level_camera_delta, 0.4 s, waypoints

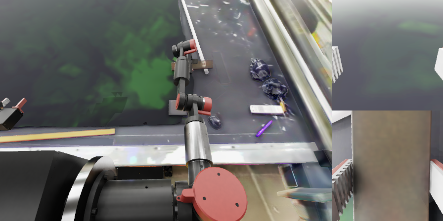R 159 717 663, 39 80 46, 5 48 -88, 52. L -718 617 347, -4 33 94, 100 5 2, 70. Camera 759, 0 90 43, 100 0 0

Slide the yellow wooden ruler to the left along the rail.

R501500500500499500518
